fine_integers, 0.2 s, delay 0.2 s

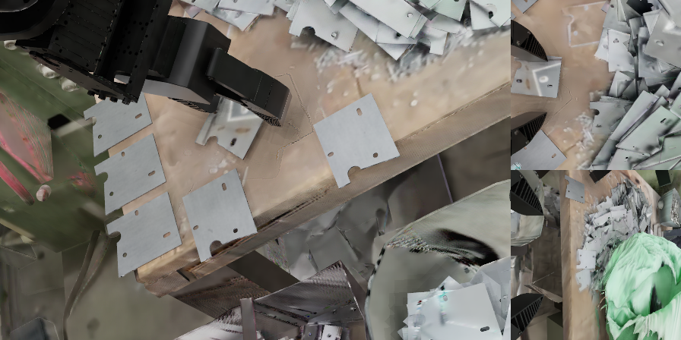R 374 -235 117, 81 11 -58, 13 -99 0, 94. L 558 50 16, 11 -7 -99, -53 -85 0, 67. Camera 72 -243 702, 49 34 -80, -12 -88 -45
37382,-23465,11652,-27364,-1859,-14106,9440,55806,5041,1556,29737,-8598,1887,6732

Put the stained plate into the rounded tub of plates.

37382,-23465,11652,-27364,-1859,-14106,9440,56452,6149,998,29353,-9808,1824,6773
